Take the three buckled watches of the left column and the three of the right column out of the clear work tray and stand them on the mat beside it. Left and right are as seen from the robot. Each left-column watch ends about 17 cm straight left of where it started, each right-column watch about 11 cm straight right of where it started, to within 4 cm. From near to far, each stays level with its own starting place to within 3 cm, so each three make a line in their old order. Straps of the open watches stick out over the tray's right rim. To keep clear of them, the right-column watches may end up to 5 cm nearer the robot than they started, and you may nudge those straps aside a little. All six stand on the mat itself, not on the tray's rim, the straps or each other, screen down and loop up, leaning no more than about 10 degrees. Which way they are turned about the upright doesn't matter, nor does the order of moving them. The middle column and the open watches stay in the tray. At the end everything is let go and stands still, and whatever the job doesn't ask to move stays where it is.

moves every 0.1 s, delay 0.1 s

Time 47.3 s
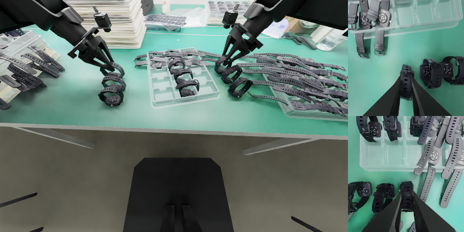C559 R548557343458590490479501598020e617504296 L448556333542591502506500400019e383503276

hold
hold
R500500500501500500520 L500500500500500500521
R500500500501500500520 L500500500500500500521
R500493501501499500514 L500493503502500500515
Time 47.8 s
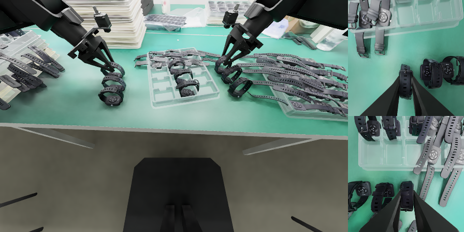C559 R548557344458590491479500598031e617503296 L448557333542591502507500400029e383503275

R499488503503499500500 L500487505503500500500
R499478504 L500476505503500500500
R500469504 L500467503
R505464493 L496459494503501499500
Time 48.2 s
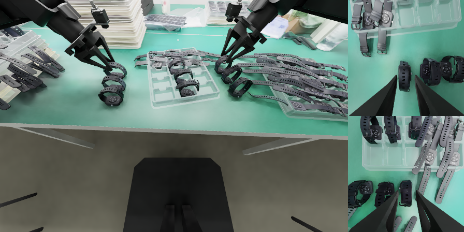C559 R548551344457590492479498598038e617501295 L447553334542591503508500400038e382502274

R511468483 L491461483
R518470469499500498500 L484466470500500501500
R518471460497499498500 L484467461498501501500
R510485472498498498500 L493480473
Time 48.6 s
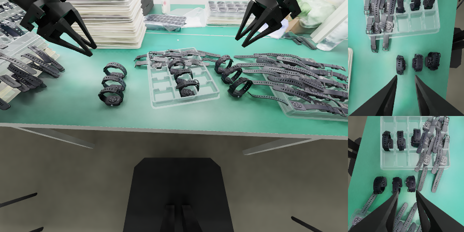C559 R553537338456589492481499598038e621492289 L442538327543590504509500400038e380497267

R502498488500498498500 L500493490e499491492
R498506495 L503501497e502493500
R497506496 L503498498
R498506496 L504497498
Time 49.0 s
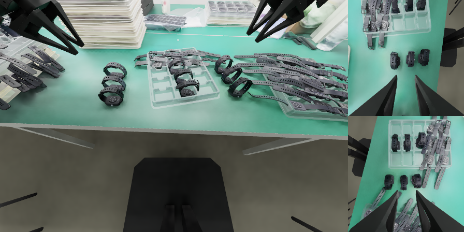C559 R555533334456590492480499598038e623488284 L440535323543590503509499400038e378495262

R498506496 L505498498
R498504497 L505498498
R498502498 L503500499
hold
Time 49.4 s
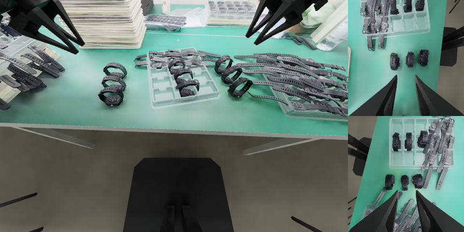C559 R555534333457590491480500598038e623488284 L441534322542591503508500400038e378494262

hold
hold
hold
hold
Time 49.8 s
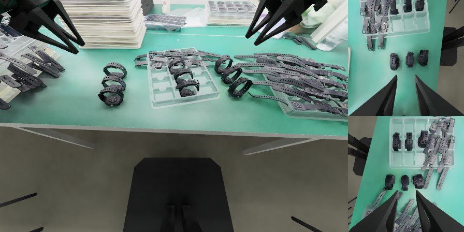C559 R555534332457590491479500598038e623488284 L441534322542591503508499400038e378494262

hold
hold
hold
hold
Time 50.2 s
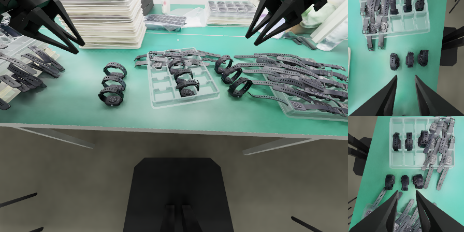C559 R555534332457590491479500598038e623488284 L441535322542591503508500400038e378494262

hold
hold
hold
hold
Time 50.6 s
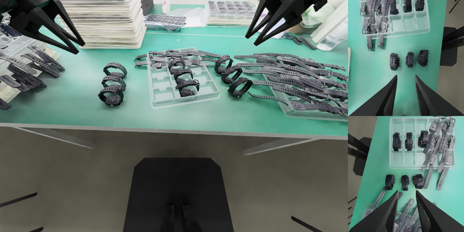C559 R555534332457590491479500598038e623488284 L441535322542591503508500400038e378494262

hold
hold
hold
hold
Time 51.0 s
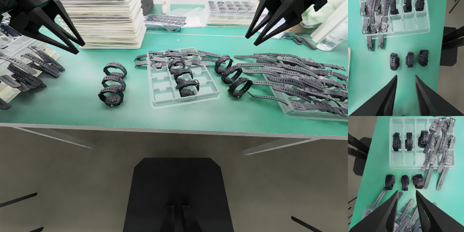C559 R555534332457590491479500598038e623488284 L441535322542591503508500400038e378494262

done
